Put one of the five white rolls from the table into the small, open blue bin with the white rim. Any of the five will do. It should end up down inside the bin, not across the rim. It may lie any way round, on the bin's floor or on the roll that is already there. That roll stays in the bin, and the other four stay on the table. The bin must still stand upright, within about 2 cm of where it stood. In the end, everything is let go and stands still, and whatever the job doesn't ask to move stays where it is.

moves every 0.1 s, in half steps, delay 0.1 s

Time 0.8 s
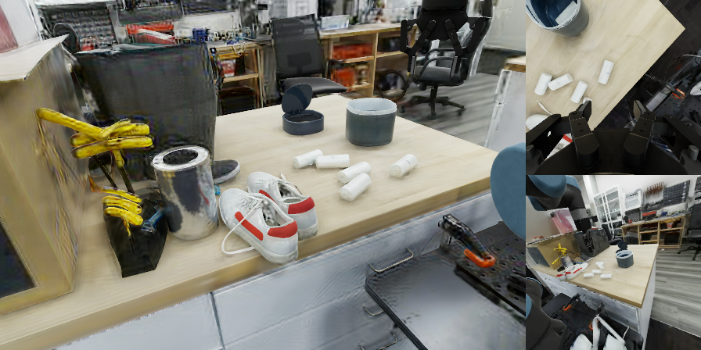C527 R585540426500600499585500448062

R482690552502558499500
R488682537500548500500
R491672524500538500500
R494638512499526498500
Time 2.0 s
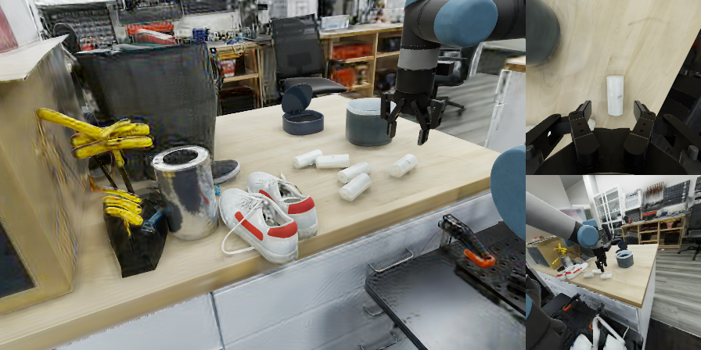C527 R583575434500600500567499426062

R499504496
hold
hold
hold
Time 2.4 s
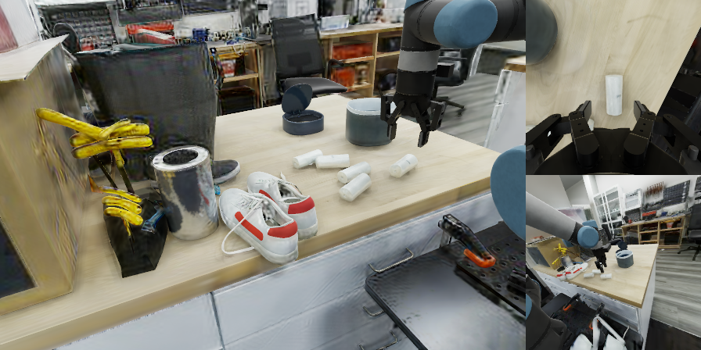C527 R583576433500600499567499426062

hold
R500508500
R502518499
R502542496
R502564496503498500500
R502576496
R503580498
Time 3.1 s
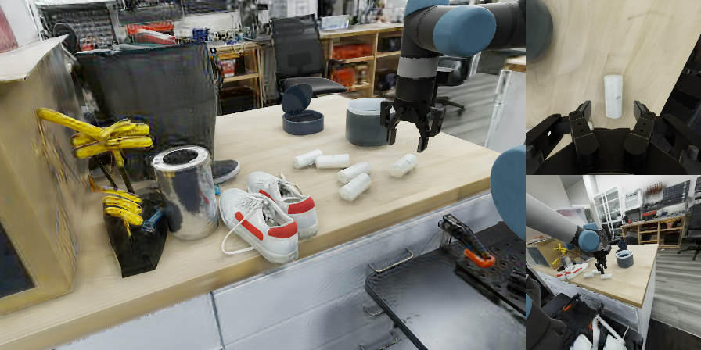C527 R583580433500600499567499426062

R502572499
R503562500
R503546500
R503532500
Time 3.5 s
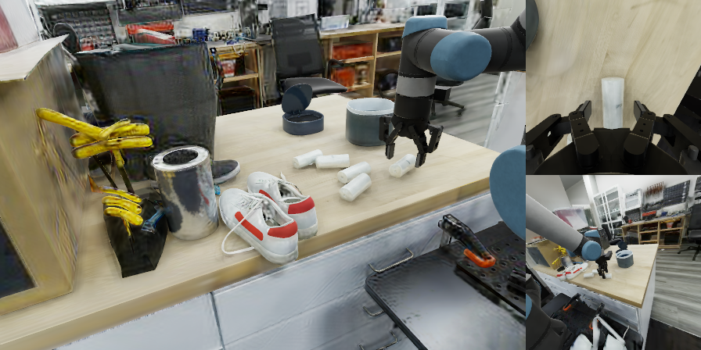C527 R583589432500600500567500426062

R503518500
R501510502
R501502502500500500460
R501498502500500500460
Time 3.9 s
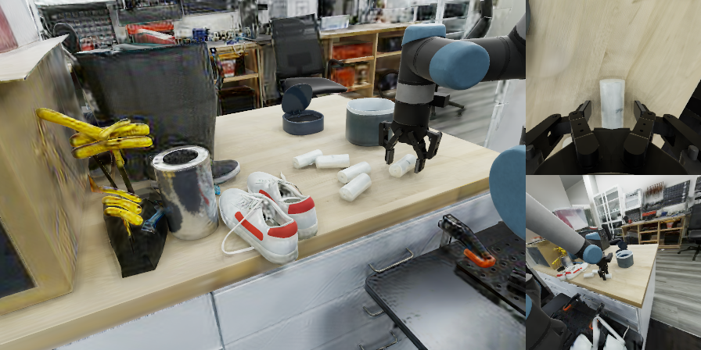C527 R583592432500600500567500426062

R501498502500500500460
hold
R501496502500500500460
R502496503500500500462
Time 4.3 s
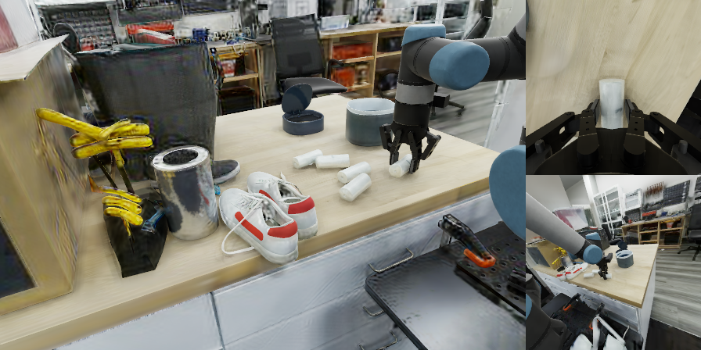C527 R583592432500600500567500426033

R502498503500500500472
R502498503500500500472
R501498504500500500472
R500498503
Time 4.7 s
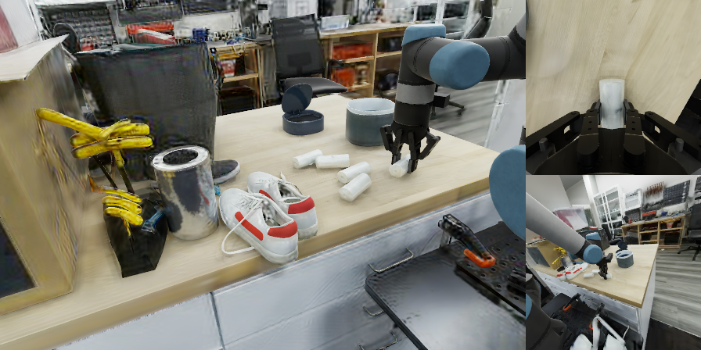C527 R583591432500600499567499426028

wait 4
R500488500
R500478500
R499436508
R499398518
R497368545
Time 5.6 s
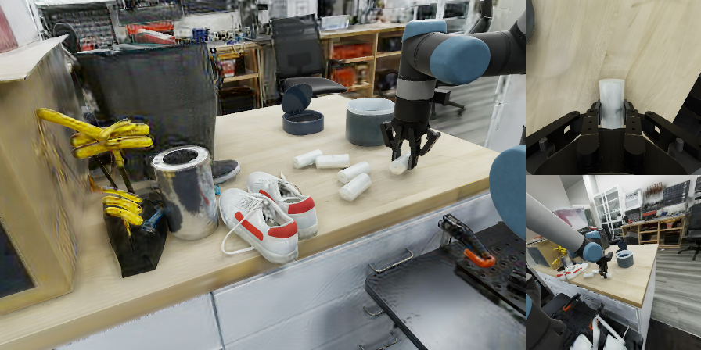C527 R583587433500600499567499426028

R494348568
R489352601
R487360628
R483386653
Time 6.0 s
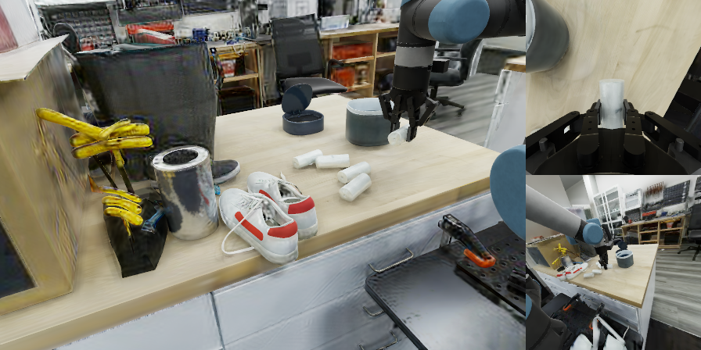C527 R582570442500600499567499426028

R481408670
R481440683
R480464691
R481488683
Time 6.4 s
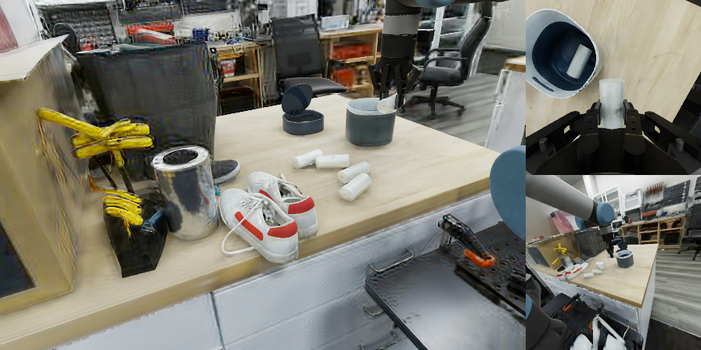C527 R580559463500600500567500426028

R481506673
R484514638
R487518602
R491516564
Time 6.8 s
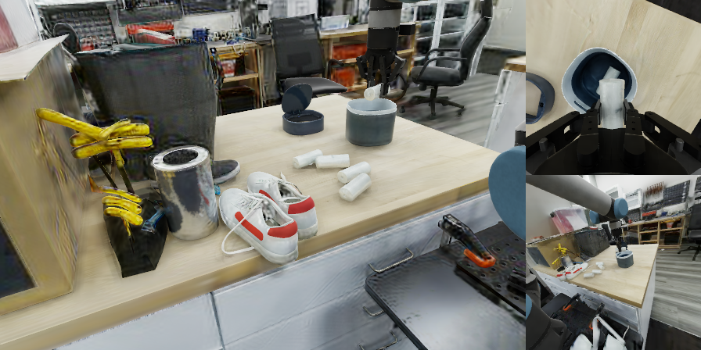C527 R578559483500600500567500426028

R495512536
R496510518
R499508508
R500506503
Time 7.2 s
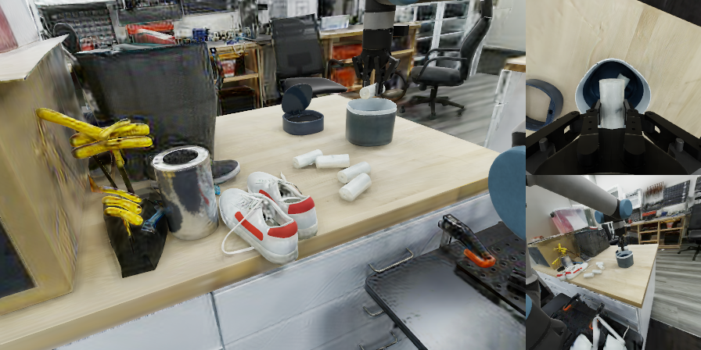C527 R578560488500600500567500426028

hold
hold
hold
hold
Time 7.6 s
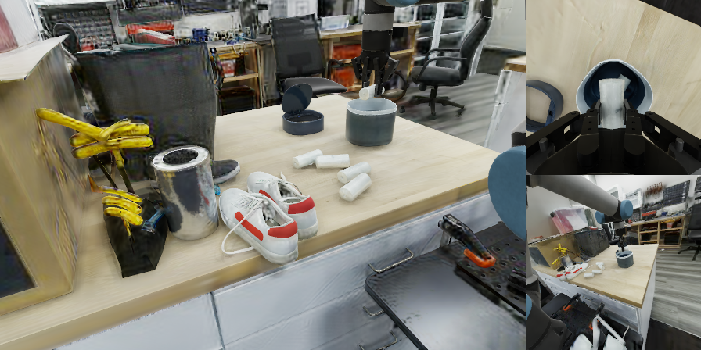C527 R578560487500600499567499426028

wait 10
R500508500
R500518500
R500542500
R502564499
R502582499
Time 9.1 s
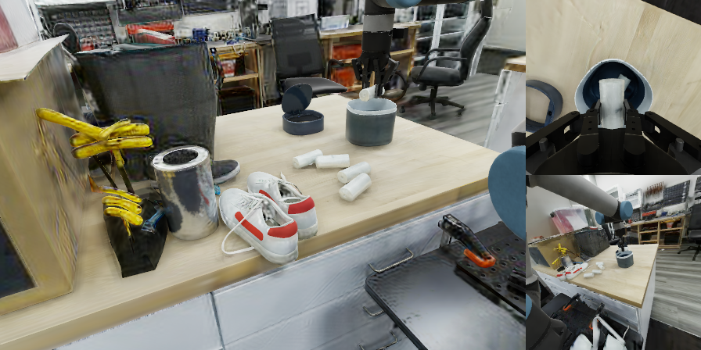C527 R578562488500600500567500426028

R500594497499500498490
R500594497
R500592497
R500580497
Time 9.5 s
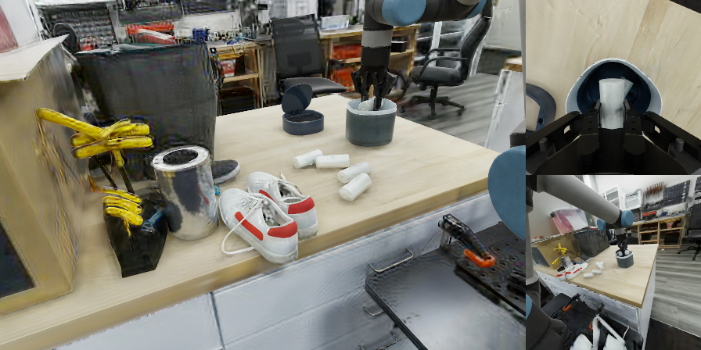C527 R578572488501600500567500426028

R500568497
R500552497
R500538497
R500526497
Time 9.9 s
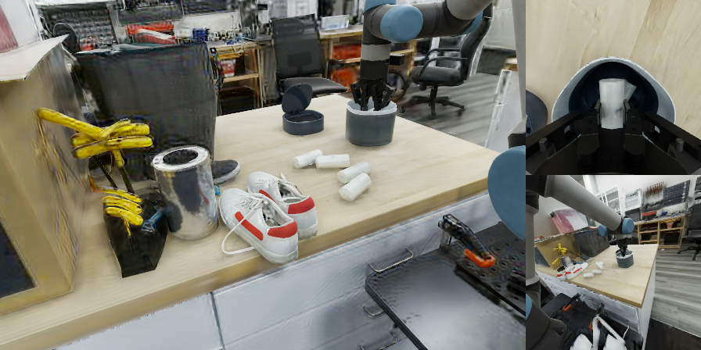C527 R578579488501600500567500426028

R500518497
R500514497
R500512497
R500510497
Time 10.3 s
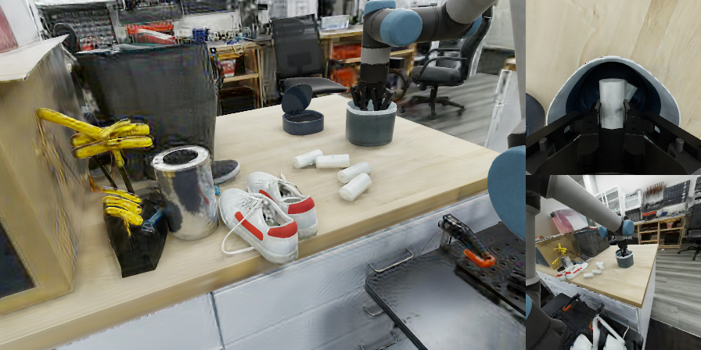C527 R578581487501600500567499426028

R500506500
hold
hold
hold
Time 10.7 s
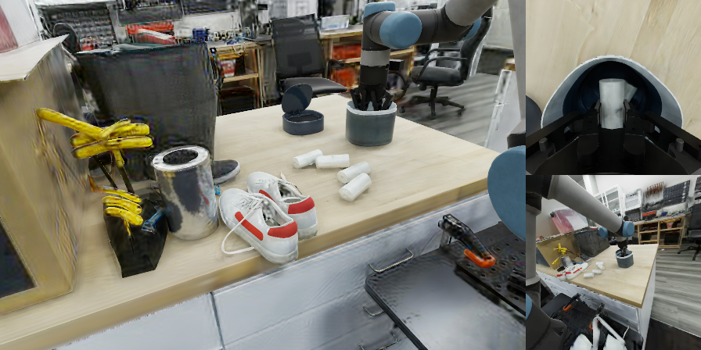C527 R578582487501600499567499426028

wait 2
R500496503
hold
R500498500502500499518
R500498500502500499518
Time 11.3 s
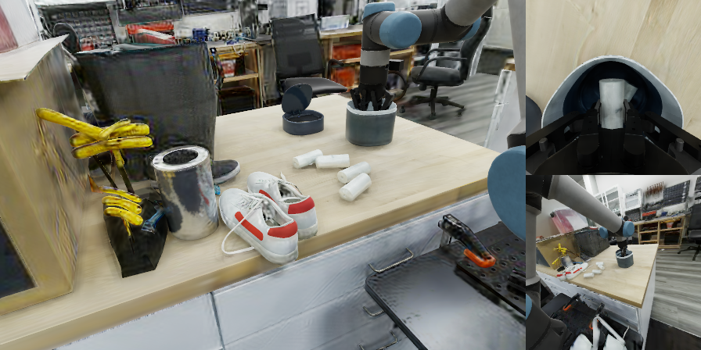C527 R578582487501600499567499426028

R500490500502500499518
R500482500501500502518
R500448500501500502518
R500416500
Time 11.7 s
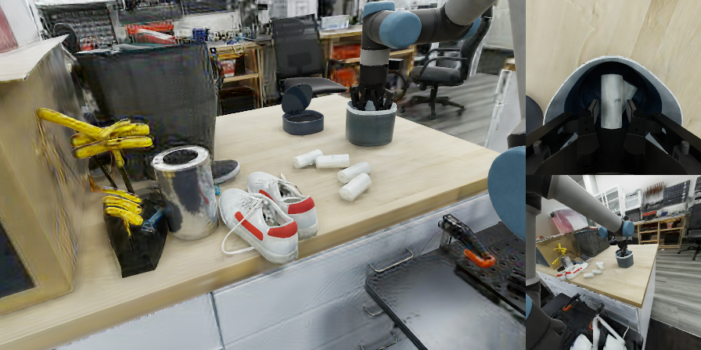C527 R578580487501600500567499426046

R500382500
R500360500
R502348499500500500539
R502346499500500500539
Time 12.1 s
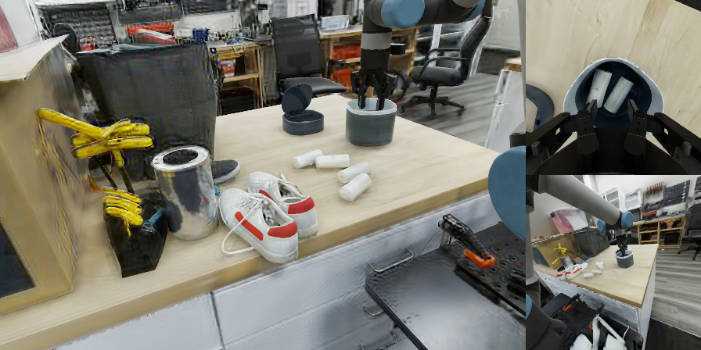C527 R578567487501600500567499426046

R502368499500500500539
R502392499501500502539
R502426499501500502530
R502454499501500502515
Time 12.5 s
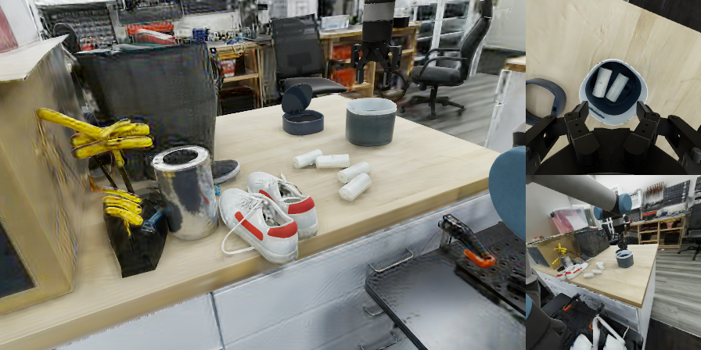C527 R578552487501600500567499426085

R503474500
R501486502
R501492502
R501494502
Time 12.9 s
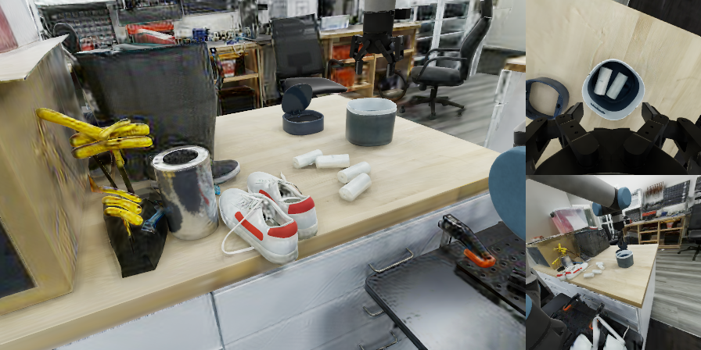C527 R578549487501600500567500426085

hold
hold
hold
hold
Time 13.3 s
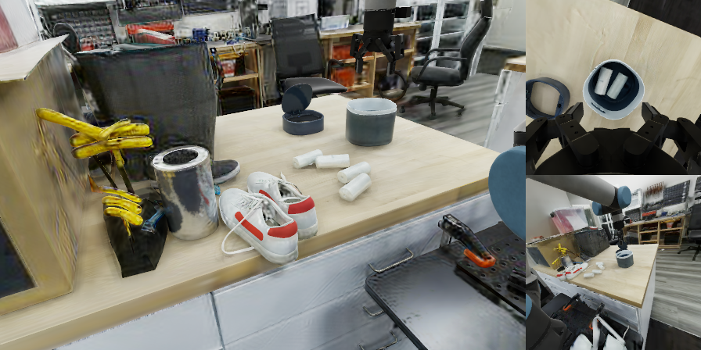C527 R578548487500600500567500426085

hold
hold
hold
hold
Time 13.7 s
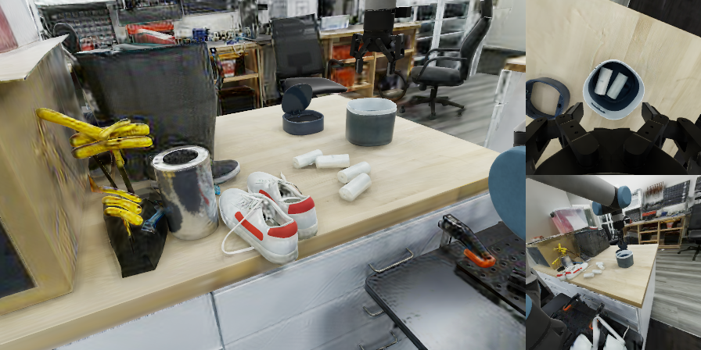C527 R578548487500600500567500426085

hold
hold
hold
hold
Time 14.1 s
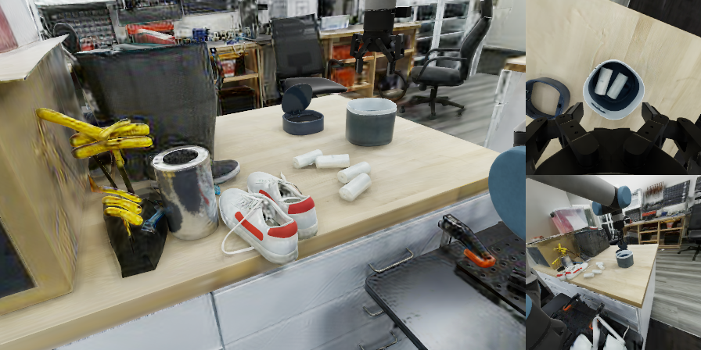C527 R578548488500600500567500426085

hold
hold
hold
